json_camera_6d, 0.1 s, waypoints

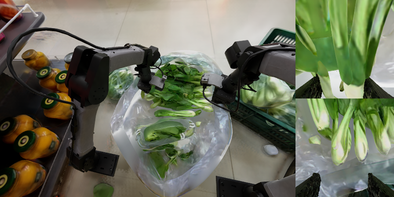R 296 -6 532, -4 42 91, 42 -82 39, 54. L 1 -54 689, 11 50 86, -32 84 -45, 43. Camera 690, -11 -46 -88
{"right": {"position": [0.296, -0.006, 0.532], "rotation": [-0.906, -0.399, 0.145, 0.423, -0.817, 0.392], "gripper": 0.054}, "left": {"position": [0.001, -0.054, 0.689], "rotation": [0.942, 0.219, -0.255, -0.316, 0.835, -0.450], "gripper": 0.043}}

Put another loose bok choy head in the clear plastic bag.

{"right": {"position": [0.296, -0.006, 0.532], "rotation": [-0.903, -0.404, 0.145, 0.427, -0.816, 0.389], "gripper": 0.054}, "left": {"position": [-0.004, -0.068, 0.591], "rotation": [0.967, 0.109, -0.229, -0.198, 0.889, -0.413], "gripper": 0.037}}
